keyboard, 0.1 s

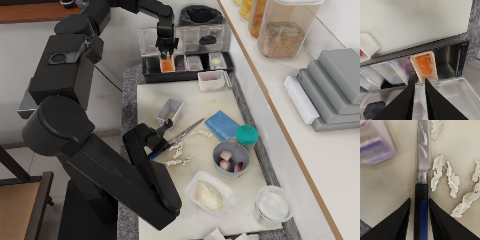R -79 886 597, 30 91 29, 68 1 -73, 33. L -57 742 1040, 2 98 17, -99 0 15, 18. Camera 922, 0 77 64, 100 0 0

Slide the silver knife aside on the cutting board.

R> w1 x22
